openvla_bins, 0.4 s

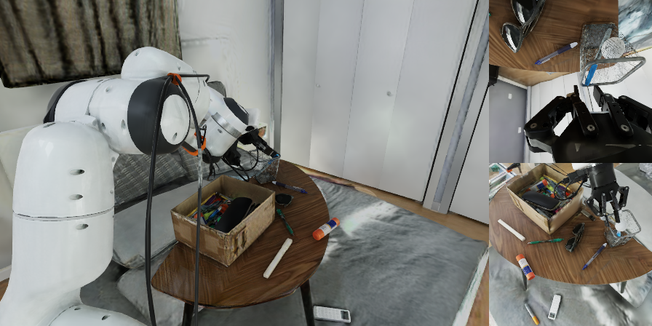R 90 -41 1049, 62 44 65, -44 -49 75, 33. Camera 583, -5 -89 -45

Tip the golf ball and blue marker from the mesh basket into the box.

129 140 134 128 127 128 96
